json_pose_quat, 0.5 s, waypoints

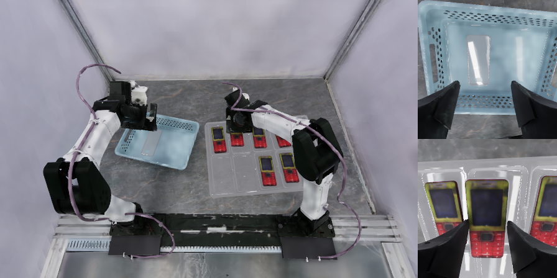R 388 -75 65, 48 6 -87, 4 -100 -5, 55. L 352 298 151, 51 -13 -85, -17 -98 5, 80. Camera -111 18 857, 50 3 -87, 1 -100 -3
{"right": {"position": [0.388, -0.075, 0.065], "rotation": [0.028, -0.968, -0.012, -0.250], "gripper": 0.055}, "left": {"position": [0.352, 0.298, 0.151], "rotation": [0.048, 0.958, -0.077, 0.271], "gripper": 0.080}}

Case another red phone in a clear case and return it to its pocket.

{"right": {"position": [0.386, -0.077, 0.035], "rotation": [0.002, -0.970, -0.025, -0.242], "gripper": 0.040}, "left": {"position": [0.351, 0.309, 0.138], "rotation": [0.024, 0.964, -0.088, 0.248]}}
